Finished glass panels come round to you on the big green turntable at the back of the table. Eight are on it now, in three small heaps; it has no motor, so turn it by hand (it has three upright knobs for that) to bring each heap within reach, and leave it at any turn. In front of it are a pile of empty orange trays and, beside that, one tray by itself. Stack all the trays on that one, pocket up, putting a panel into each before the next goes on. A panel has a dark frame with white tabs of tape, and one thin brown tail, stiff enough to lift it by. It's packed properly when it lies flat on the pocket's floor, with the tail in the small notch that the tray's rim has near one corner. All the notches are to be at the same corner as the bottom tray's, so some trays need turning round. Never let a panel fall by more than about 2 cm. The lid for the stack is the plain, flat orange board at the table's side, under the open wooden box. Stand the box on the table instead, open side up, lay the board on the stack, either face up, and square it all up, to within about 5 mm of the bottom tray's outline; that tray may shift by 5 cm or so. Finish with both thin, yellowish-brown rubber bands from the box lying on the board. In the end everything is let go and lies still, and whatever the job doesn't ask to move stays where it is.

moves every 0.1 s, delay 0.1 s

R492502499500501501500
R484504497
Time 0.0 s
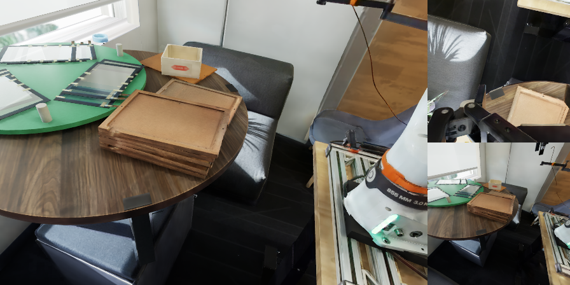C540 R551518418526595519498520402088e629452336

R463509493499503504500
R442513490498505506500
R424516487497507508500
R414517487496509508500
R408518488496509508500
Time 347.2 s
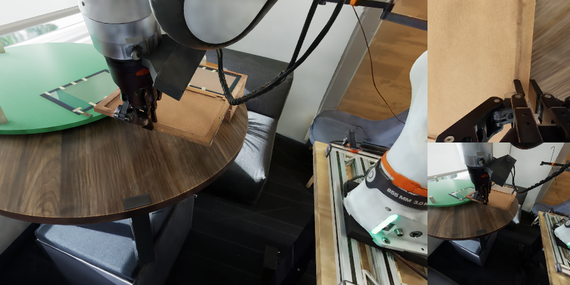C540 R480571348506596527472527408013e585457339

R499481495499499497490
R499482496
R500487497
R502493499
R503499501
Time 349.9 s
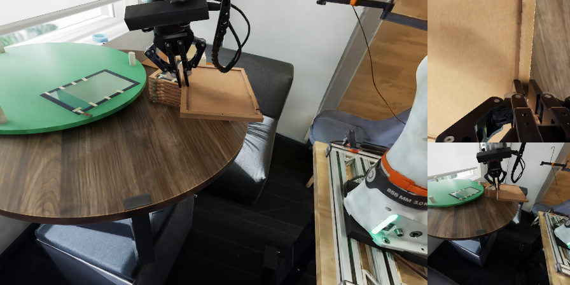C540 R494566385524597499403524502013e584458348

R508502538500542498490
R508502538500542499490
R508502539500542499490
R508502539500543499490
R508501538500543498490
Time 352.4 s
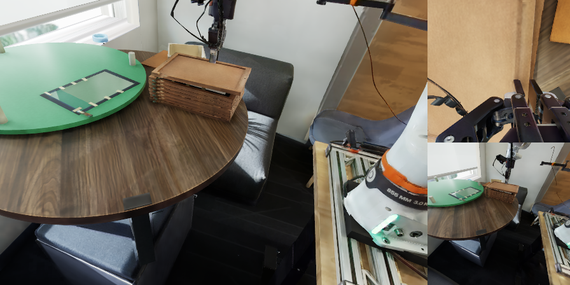C540 R510573436495597475527526593013e581462364

R496506505501505502490
R496504505501505502490
R496503505501505502490
R496503505501505502490
R497503504501504502490
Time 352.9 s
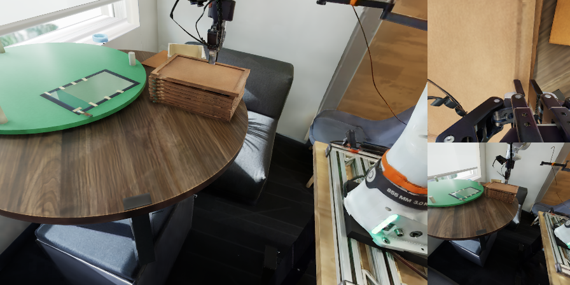C540 R509574437493597476529525592013e581463364

R499503503500503501490
R500502501
hold
hold
hold
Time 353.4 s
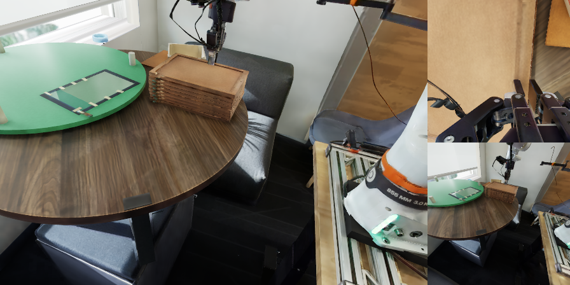C540 R509574437492597476531526592013e581463364

hold
hold
hold
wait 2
R500499500500500500516
R500499500500500500516
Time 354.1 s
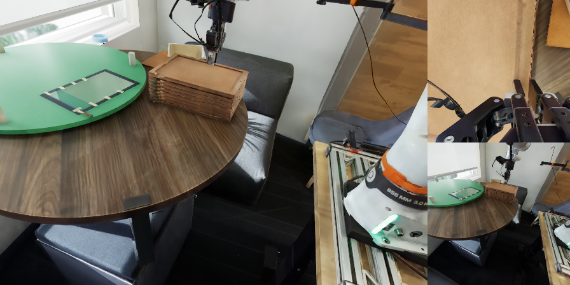C540 R509574437492597476531526592017e581463364

R500499500500500500516
R502501500500499499509
R503504499
R504505499
R504505499
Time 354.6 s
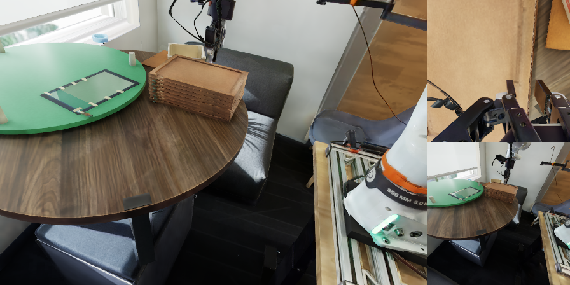C540 R509573437491597476531526592029e581463364

R504505499
R504505499
R503505500
R503503501
R501493500
R500484500501497500500
R487477490503484503500
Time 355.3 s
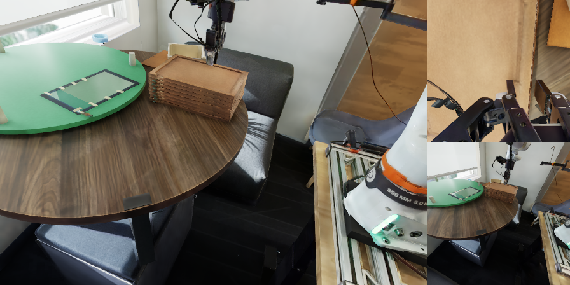C540 R509574437493597475531526592029e581463364

R474473479505472506500
R459477465508456510500
R450483456509445511500
R445489452510439512500
R442494454511436512500
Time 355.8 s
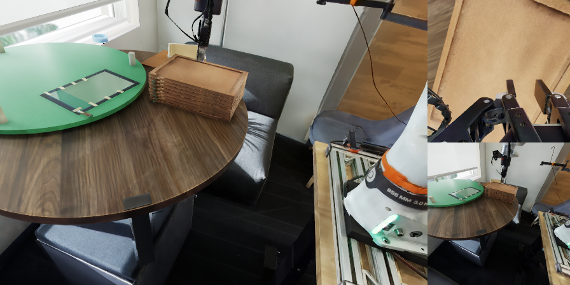C540 R494568422495598479470519593029e580462360

R442496456511435512500
R442497458511434511500
R441498460511434511500
R439500462511433510500
R437501462510433508495
